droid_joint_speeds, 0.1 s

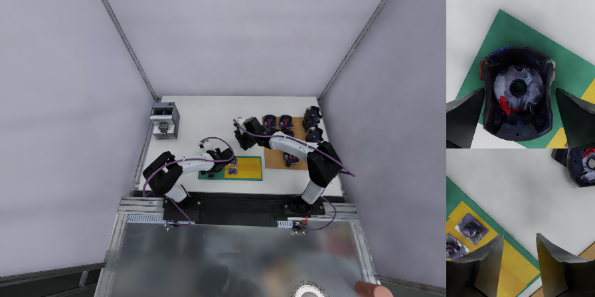R joints 43 100 70 -21 -1 -1, 314 -7 102, 44 44 -78, 70 -71 -1, 41. L joints -51 85 41 -38 -39 -79, 211 175 34, 55 33 -77, 50 -86 -1, 87. Camera -182 57 966, 47 5 -88, 4 -100 -3

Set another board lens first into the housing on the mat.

[0.00, 0.00, 0.00, 0.00, 0.00, 0.00, 0.54, 0.00, -0.11, -0.04, 0.03, -0.01, 0.00, 0.00]
